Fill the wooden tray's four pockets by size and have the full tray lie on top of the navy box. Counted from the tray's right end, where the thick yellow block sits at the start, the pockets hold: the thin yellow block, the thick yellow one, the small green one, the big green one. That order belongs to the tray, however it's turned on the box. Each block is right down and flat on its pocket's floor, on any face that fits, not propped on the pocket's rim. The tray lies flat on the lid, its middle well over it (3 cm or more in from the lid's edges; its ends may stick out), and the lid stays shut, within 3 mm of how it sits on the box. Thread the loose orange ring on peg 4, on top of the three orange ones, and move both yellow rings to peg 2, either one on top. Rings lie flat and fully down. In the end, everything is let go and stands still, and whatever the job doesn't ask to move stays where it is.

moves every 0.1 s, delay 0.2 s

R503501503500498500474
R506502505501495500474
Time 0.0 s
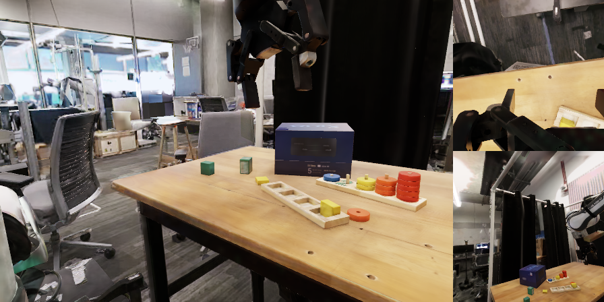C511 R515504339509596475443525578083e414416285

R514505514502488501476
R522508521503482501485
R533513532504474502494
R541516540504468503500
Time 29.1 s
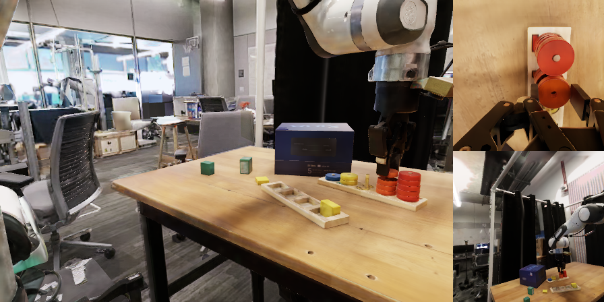C511 R579541388499600500419499442036e485432329

R501503501
R501503501
R501503500
R501503500
R501503501
R501502501
hold
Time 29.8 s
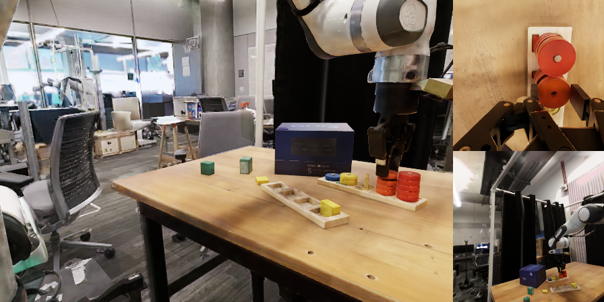C511 R579542388499600499419499442036e485432330

hold
hold
hold
hold
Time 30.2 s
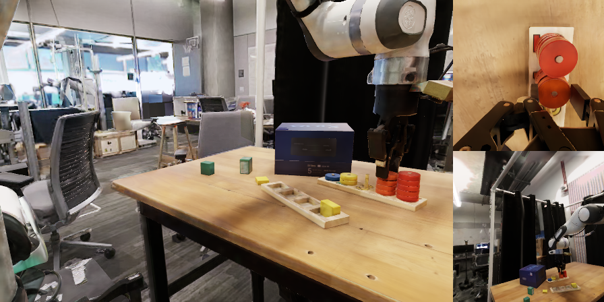C511 R579542389499600500419499442036e485432330

R500499500500500500514
R500499500500500500514
R500499500500500500514
R500499499500500500509
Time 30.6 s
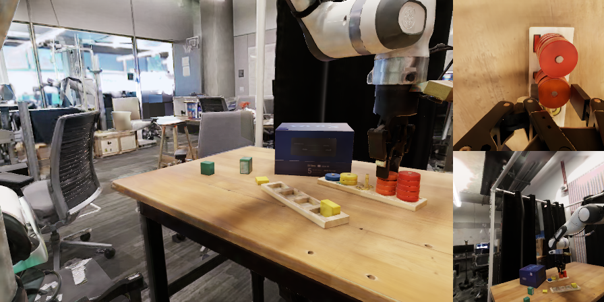C511 R579542389500600500419500441038e485432330

hold
hold
hold
hold
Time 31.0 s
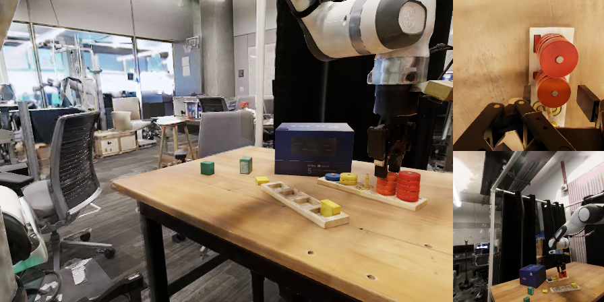C511 R580542389500600500419500441050e485432330

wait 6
R499494500
R499488500
R488481494
R478476487499501501500
R455480474499507501500
R437485464499512502500
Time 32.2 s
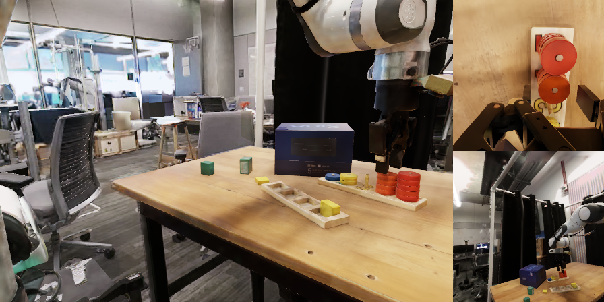C511 R580539388501600501419501441050e483430328

R422491456499517501500
R415495452499519500500
R420502456500517499500
R428506461500514498500
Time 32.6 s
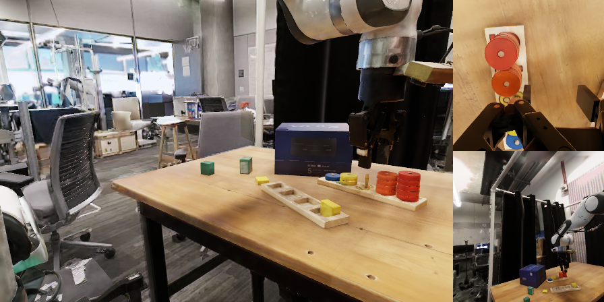C511 R565535380499600500414499449050e473422322

R450510473500510498500
R468513484500507498500
R484510493500504499500
R494506499500503499500
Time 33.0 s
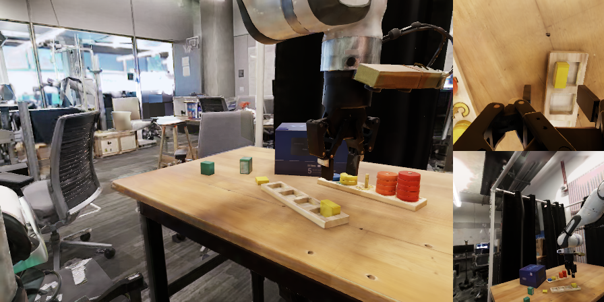C511 R548537369499600500409499459050e460415313

R499503502500503499500
R501500503500503499500
R501499503
R501499503
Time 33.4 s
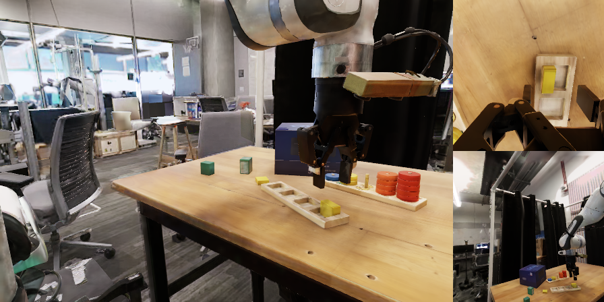C511 R543539367499600500408499461050e458414311

R500500503
R500500502
hold
hold
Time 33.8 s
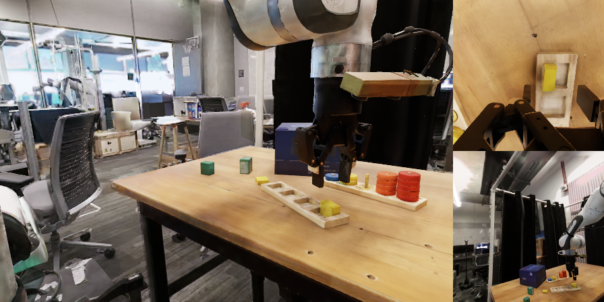C511 R543539368499600500407499462050e458414311

hold
hold
hold
hold
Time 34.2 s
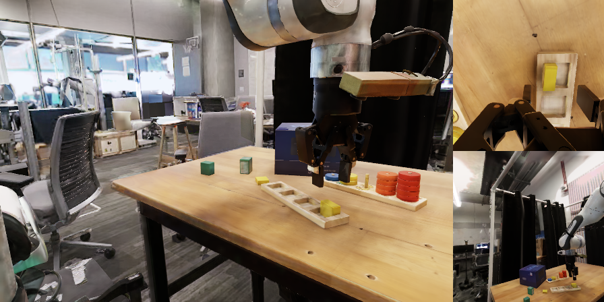C511 R543539368500600500407500463050e458414311

hold
R501503500
R502507500
R501516500500502500500
R501525500500503500500
R500528500
R500527500
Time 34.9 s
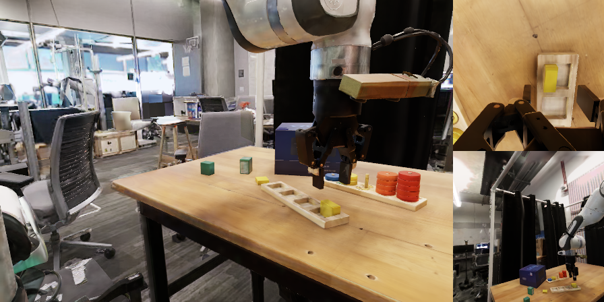C511 R544540368500600500407500463050e458414312

R500521500
R501515501
R501509501
R501506501
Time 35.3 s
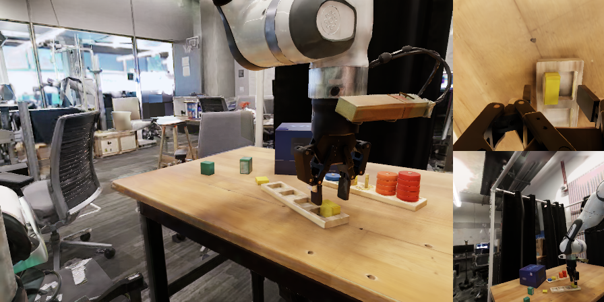C511 R543547367500600500406500465050e461415314

R501504501
R501503501
R501503501
R501503501
R501503501
R501503501
R501502501
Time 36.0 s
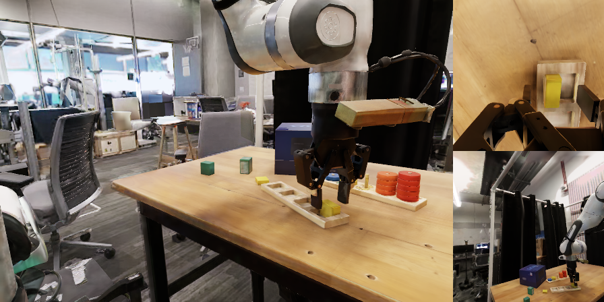C511 R543549367500600500406500465050e462415314

hold
R501499502
R501499502
R501499502
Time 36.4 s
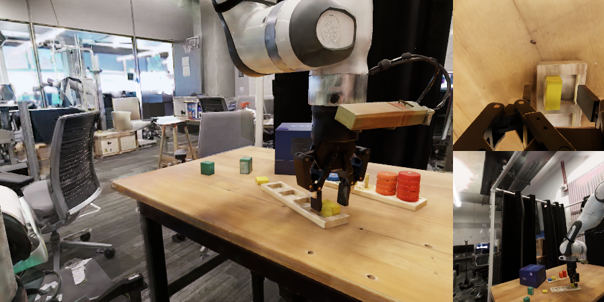C511 R543550367500600500406500465050e462416315

R501499502
R501499501
hold
hold
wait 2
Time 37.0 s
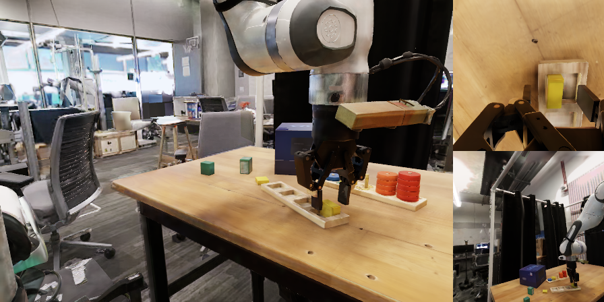C511 R543549368500600500406500466050e462416315

R500500500500500500460
R500500500500500500460
R500500500500500500460
R500500500500500500461
R500500500500500500470
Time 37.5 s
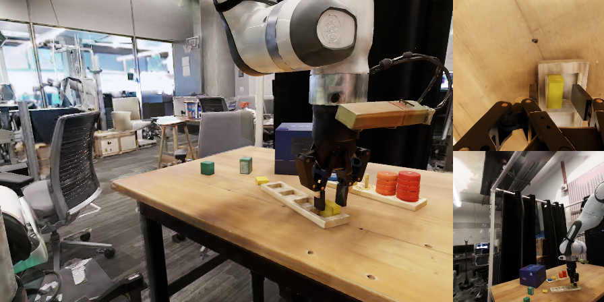C511 R543549368500600500406500466039e462416315

R500500500500500500479
R500500500500500500485
R500500500500500500485
R500500500500500500485
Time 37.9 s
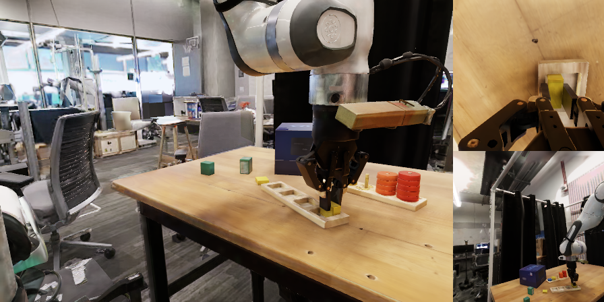C511 R544549368500600500406500466016e462416315

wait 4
R498496499
R496492498
R495484497
R495475497
R490469505
R485466514499499501490
R479475524499498501490
R475486530499497501490
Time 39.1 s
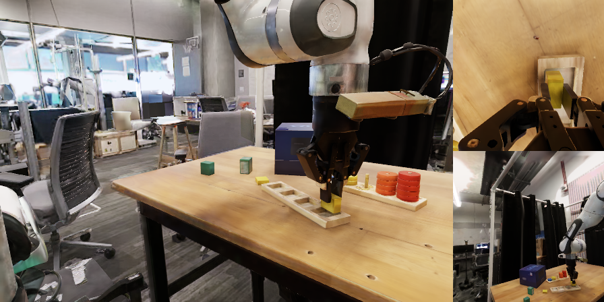C511 R543545369501600501406501466016e460415314

R478500524
R482509516
R489512506
R494513501
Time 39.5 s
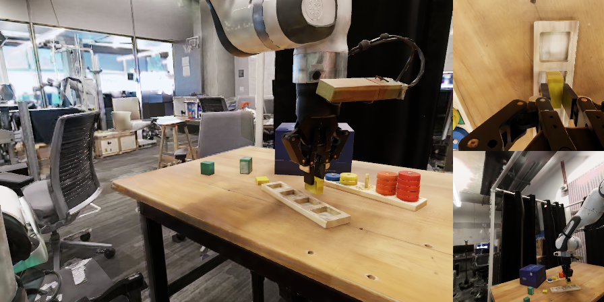C511 R538541377501600501407501463016e458414314

R497511500
R498509501
R499506501
R499504501
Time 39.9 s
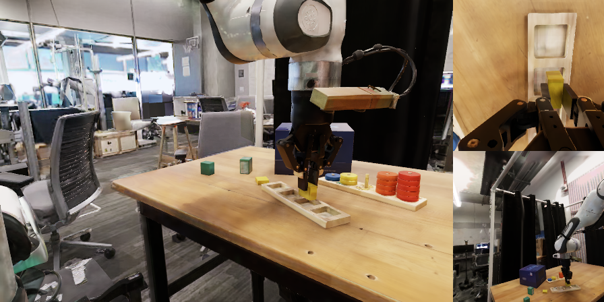C511 R536544378499600500407499462016e459415315

R498503501
R498502501
R498501501
hold
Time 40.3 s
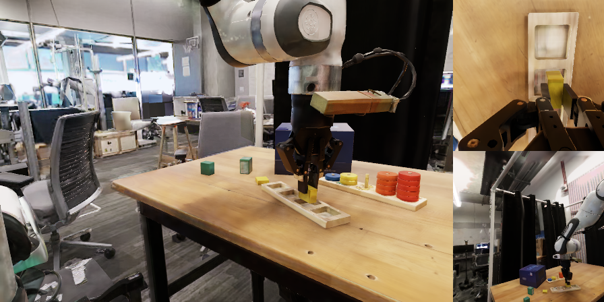C511 R536545378499600500407499462016e460415316

hold
R498501500
R498501499
R499501497
R500500497
R500499497
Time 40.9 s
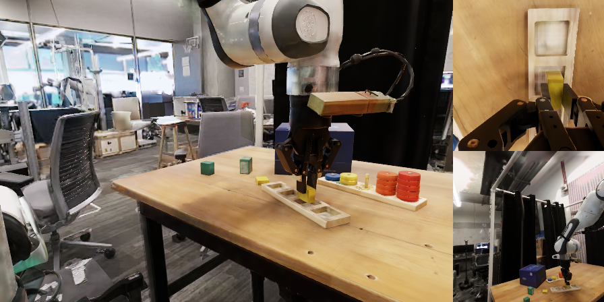C511 R536546379499600500407499463016e460415316

R500498498
R500498499
R500498499
R501499500499498499490
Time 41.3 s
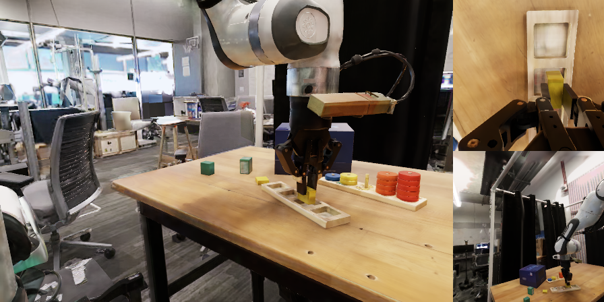C511 R536546379499600500407500463016e460415316

R503499500
R502499500
R502500500
R502501500
R502502500
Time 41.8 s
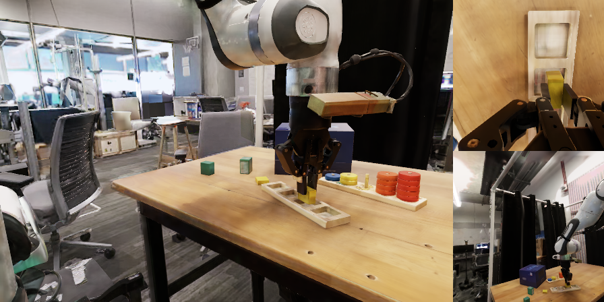C511 R536546379500600500407500462016e460415316

R502503500
R502504500
R502506500
R502507500
R502509500
R502511500
R502510500
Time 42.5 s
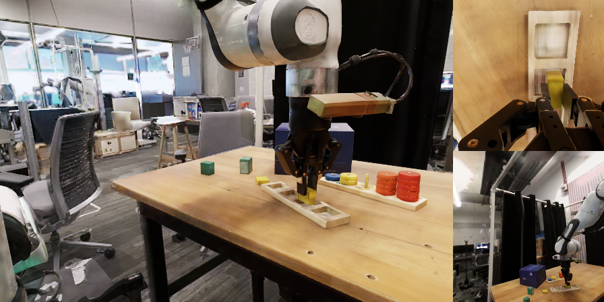C511 R536546379500600500407500462016e460415316

R502508501
R503506501
R503505501
R503504501
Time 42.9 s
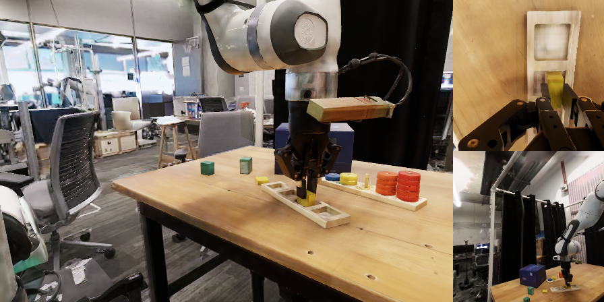C511 R536548378500600500407500462016e460416317

R503504501
R503504501
R503503501
R503501501
R503499501
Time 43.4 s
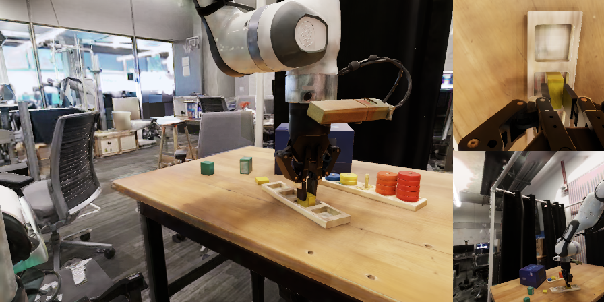C511 R536549378500600500408500462016e461416317

R502499501
hold
hold
hold
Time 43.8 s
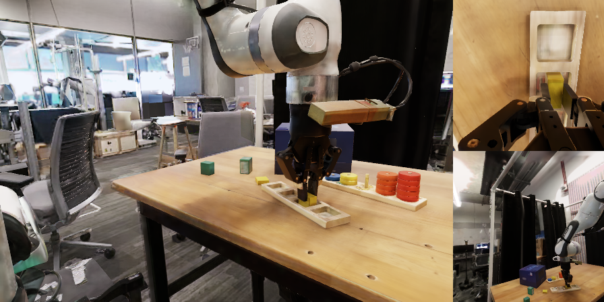C511 R537549379500600500408500462016e461416317

hold
hold
R499499499500499501533
R499499499500499501533
R499499499500499501533
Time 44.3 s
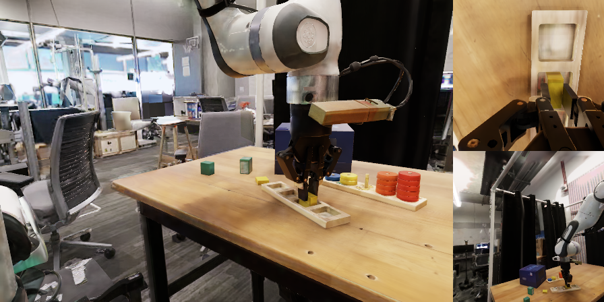C511 R537549379501600500408500462016e462416317

R499500499500499501525
R499500499500500501517
R499500499500500501508
hold
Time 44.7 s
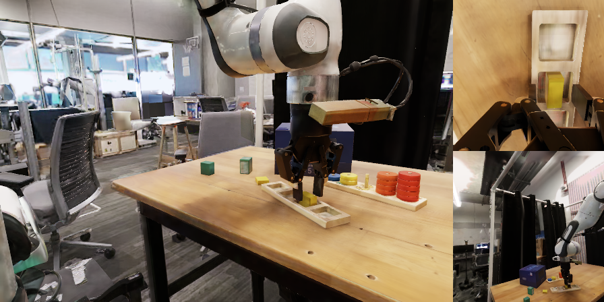C511 R537549379501600500408500461044e462416317

hold
hold
hold
hold
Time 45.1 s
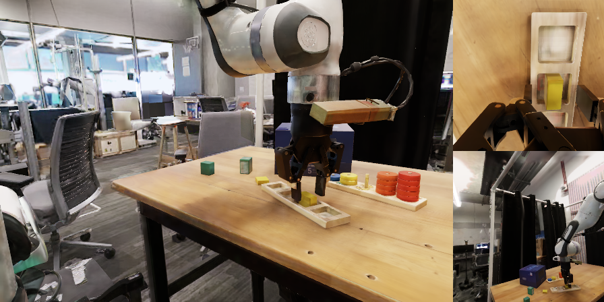C511 R537549378500600499408500461048e462416317

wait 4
R499493501
R499487501
R494480513
R489475525500502500500
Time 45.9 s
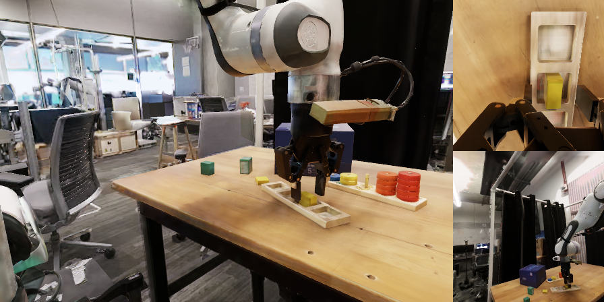C511 R537549379500600500408499462048e462416317

R479478546500509499500
R471483563500516499500
R465491576500521499500
R464497582499524499500
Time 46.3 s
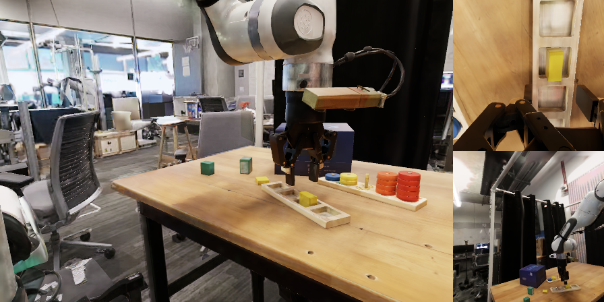C511 R534543387499600500407499464048e460416318

R471505575499522500500
R478510566498518499500
R490515544498512499500
R498517528497508498500
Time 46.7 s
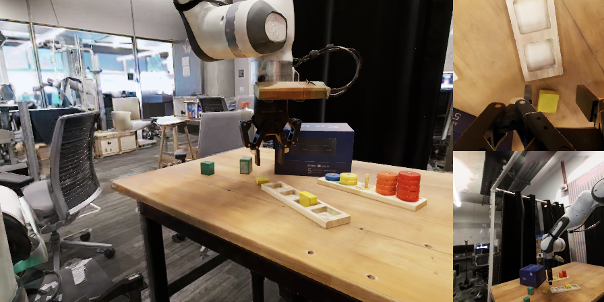C511 R523540408499600502402499482048e460417324

R504514513497505498500
R506508505498503497500
R506504502498502497500
R505501501498502497500
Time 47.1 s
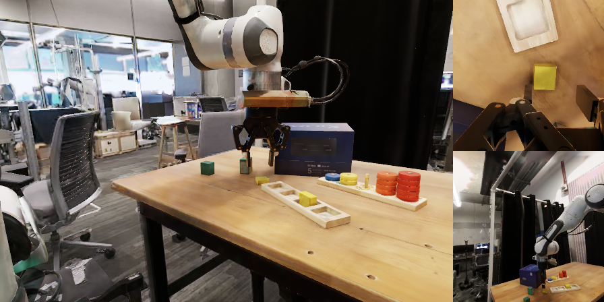C511 R518545420497600501400497491048e463421331

R505500500498502497500
R504500500498502497500
R503501499499501497500
hold
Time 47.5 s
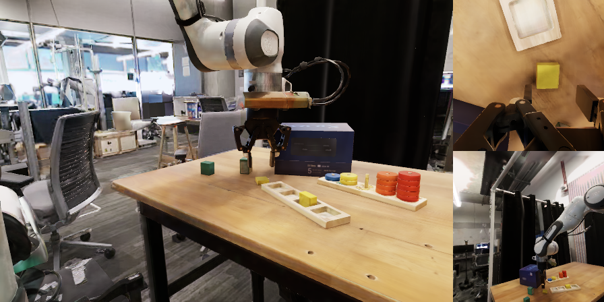C511 R519545420498600501400498492048e464421332

hold
hold
hold
hold
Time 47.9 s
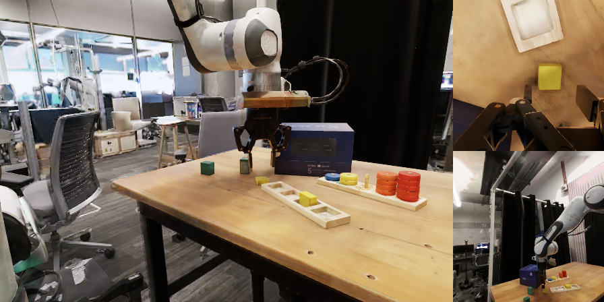C511 R520545420500600500400500493048e464422332

R500505500
R501509499500499500500
R500517498
R501522498501498500500
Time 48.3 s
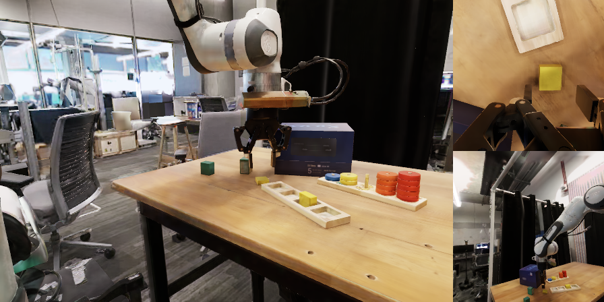C511 R520545420500600499400500493048e464422332

R500521498
R500517498
R500510498
R500504498
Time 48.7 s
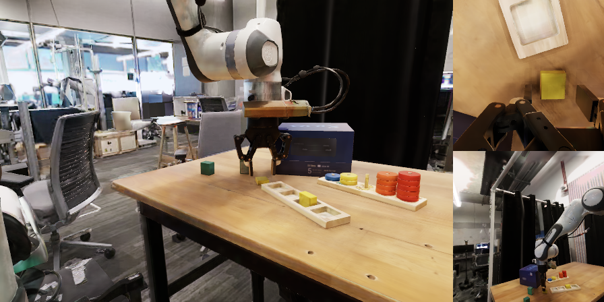C511 R520551419499600499400499492048e466423334

hold
hold
hold
hold
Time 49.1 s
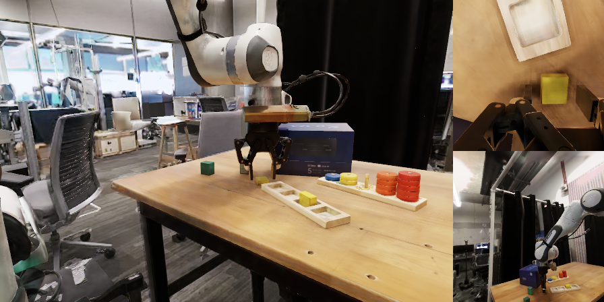C511 R520553419499600499400499492048e466424335

R499500498
R499499497
R500498498
R500497498
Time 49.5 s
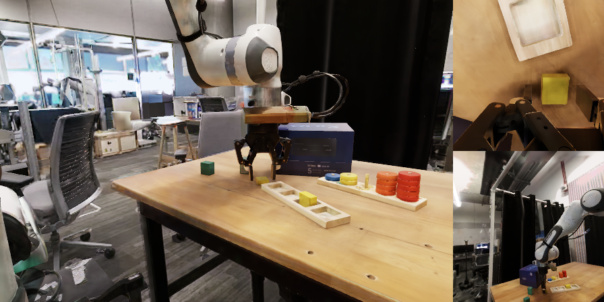C511 R520553419500600500400500492048e466424335

R500497498
R500498499
hold
hold
